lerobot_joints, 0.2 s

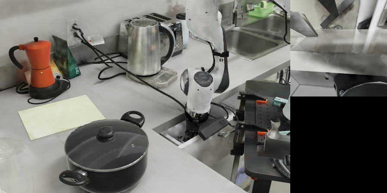R joints -22 61 4 -119 -129 168 146, 374 -65 -150, 8 -13 -99, 59 81 -5, 15. Camera 276 1111 751, 21 -84 -50, -97 -24 0
{"j1.pos": -21.6, "j2.pos": 61.3, "j3.pos": 4.3, "j4.pos": -119.1, "j5.pos": -129.4, "j6.pos": 167.7, "j7.pos": 145.8, "grip.pos": 18}

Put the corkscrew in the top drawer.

{"j1.pos": -21.6, "j2.pos": 62.5, "j3.pos": 4.0, "j4.pos": -117.7, "j5.pos": -129.6, "j6.pos": 168.6, "j7.pos": 145.2, "grip.pos": 0}
